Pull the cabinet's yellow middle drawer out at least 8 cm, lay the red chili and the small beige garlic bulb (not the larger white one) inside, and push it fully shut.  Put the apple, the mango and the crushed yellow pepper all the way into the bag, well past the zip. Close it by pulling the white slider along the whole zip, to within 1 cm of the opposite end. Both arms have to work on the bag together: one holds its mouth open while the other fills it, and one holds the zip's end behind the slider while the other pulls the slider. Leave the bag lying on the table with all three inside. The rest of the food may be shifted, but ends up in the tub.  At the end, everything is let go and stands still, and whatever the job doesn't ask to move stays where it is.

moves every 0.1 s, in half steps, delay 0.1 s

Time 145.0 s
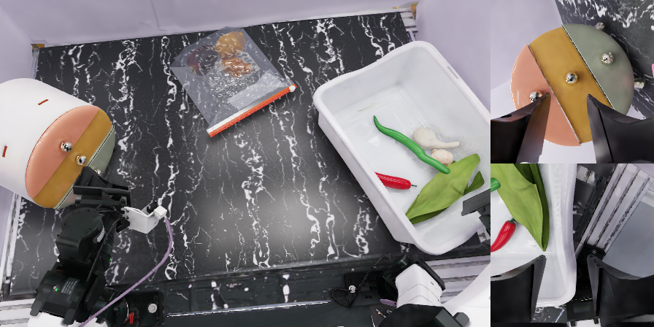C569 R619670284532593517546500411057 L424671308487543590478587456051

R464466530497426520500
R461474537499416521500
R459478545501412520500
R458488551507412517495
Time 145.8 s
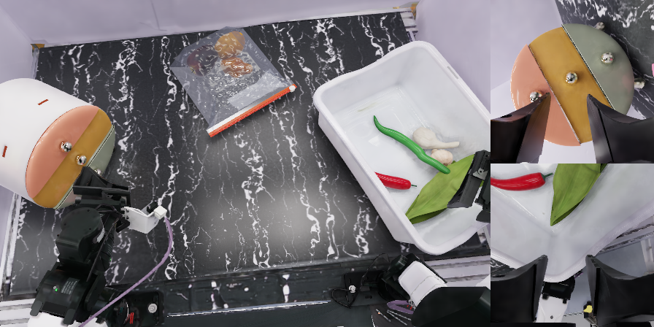C569 R611667293501597525593508464052 L424671308487543590478587456051

R465512549539414510500
R466518554542414508500
R467516556546414508500
R466520560545412510495
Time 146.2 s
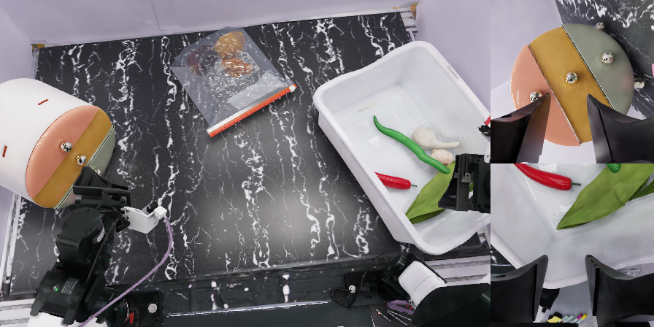C569 R607670297485593534599515503051 L424671308487543590478587456051

R465524562545412510495
R463526563545412510495
R461526562547412510500
R459522562548412513500
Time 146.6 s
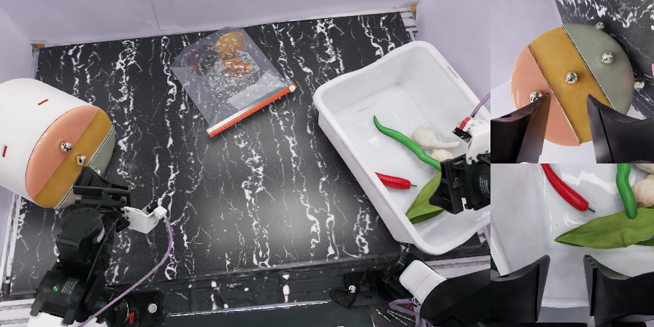C569 R603675302466586538589516543046 L424671308487543590478587456051

R459522562548414513500
R458520557546420514500
R457516550542426513500
R462508542538440512500
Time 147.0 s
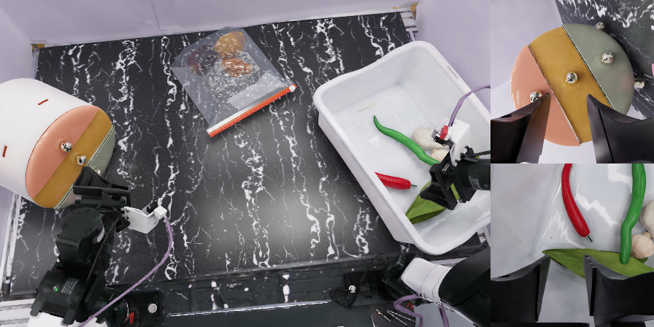C569 R600681309449579533564510576046 L424671308487543590478587456051

R466502535532452511500
R474494527526470511500
R476490519517484512500
R478484515513492511500
